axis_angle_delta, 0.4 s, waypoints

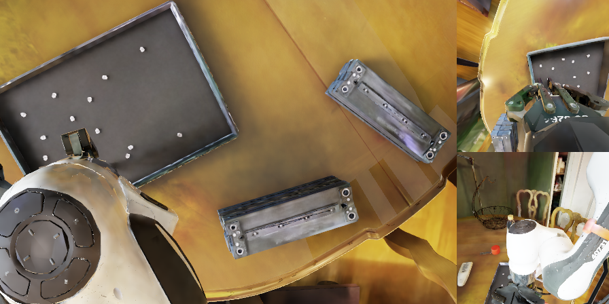R 486 287 26, -3 1 -100, 95 30 -2, 22. Camera 583 223 681, -9 -15 -98, 2 -99 15

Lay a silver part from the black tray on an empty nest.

position: 0.9 0.6 -0.7; rotation: -0.33 -0.76 -0.56 1.8; gripper: 2.2
